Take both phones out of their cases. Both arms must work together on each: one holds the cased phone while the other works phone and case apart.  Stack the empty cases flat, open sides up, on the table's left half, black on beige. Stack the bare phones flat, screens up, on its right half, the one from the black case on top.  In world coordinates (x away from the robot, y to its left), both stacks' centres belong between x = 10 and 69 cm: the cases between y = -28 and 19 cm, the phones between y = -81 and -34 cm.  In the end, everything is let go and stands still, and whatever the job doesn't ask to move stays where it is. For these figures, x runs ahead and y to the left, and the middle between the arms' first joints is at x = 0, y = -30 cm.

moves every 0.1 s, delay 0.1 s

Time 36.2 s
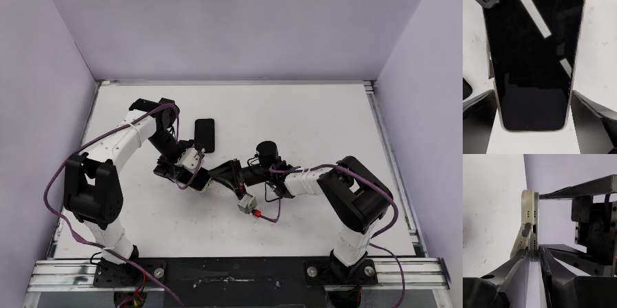C560 R483707351404516477482402507008 L464712359544587476450502414075

R498485500506499505493 L499503499
R500495499503499502493 L498502497
L498502496
R500502498 L498502496
R500502498 L498502497
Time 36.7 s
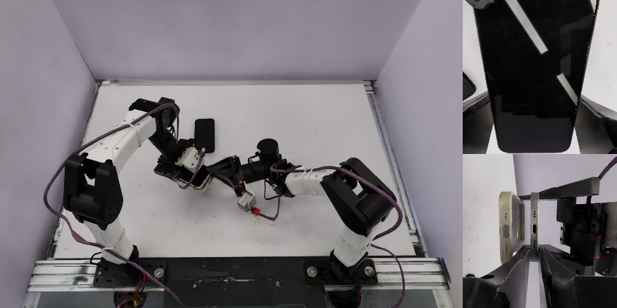C560 R482702352403514478485401502008 L464712360544587478450503413075

R500502498 L498502497
R500502498 L499502498
R500503498 L499502498
R501503499 L499502498
R501503499 L498502498
R501504499 L498502499
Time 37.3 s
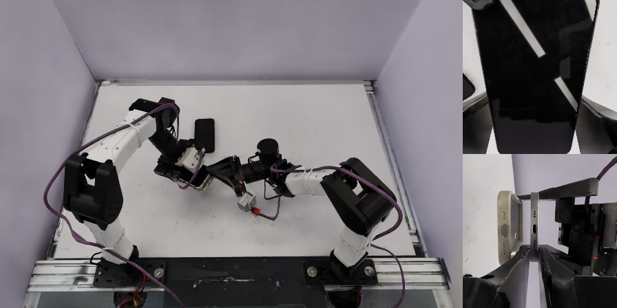C560 R482702352403513478486401501008 L464712359544587477450503414075

R500504499 L498502499
R501504499 L499502499
R501504499 L499502499
R501504499 L499502500
R501504500 L499502500
R501504500 L499502500
R504502498 L494504503
R508501495 L490506505
R515499491 L481510511
R523496486 L473513516
R528491485 L465515522
R529489486500502500493 L464515524
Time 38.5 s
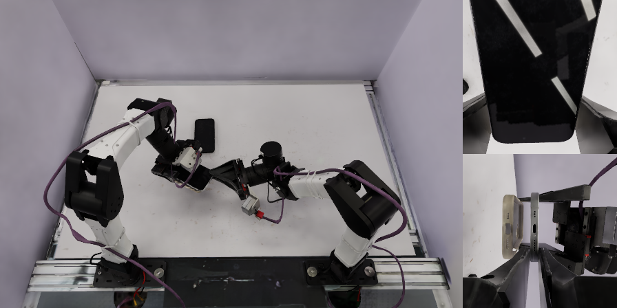C560 R485702349404513477486401501008 L460715361544587475451500413075

R524494495500508499493 L472511520502500499490
R520503502499515497493 L480508516502497499490
R516510515498523496493 L491506509502489500490
R514513526499530496493 L499505505501482500490
R512512532500535496493 L503507500500476501490
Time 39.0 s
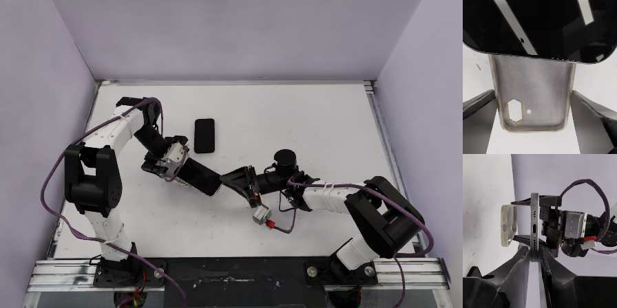C560 R492700344402514483486401500008 L452720367545587478456500410075

R511510534501537497493 L506503498500472500490
R512508536502538498493 L508497501502470500490
R515507538503539499493 L510496503503469499490
R517507540504540500493 L511497503503469499490
R519508540504541500493 L510500502502468499490
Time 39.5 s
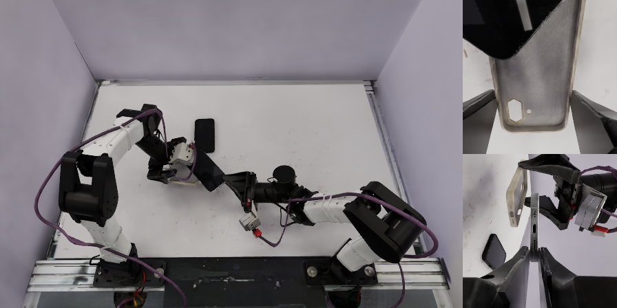C560 R494706348403520514481402503008 L453723365547588491486497401075

R520512540503541500493 L509500504502468499490
R522515540503542500493 L508500505502468500490
R524515540503541500493 L508500507503468500490
R526513539504541501493 L508500506503467500490
R525506534504536503493 L507499506504467500490
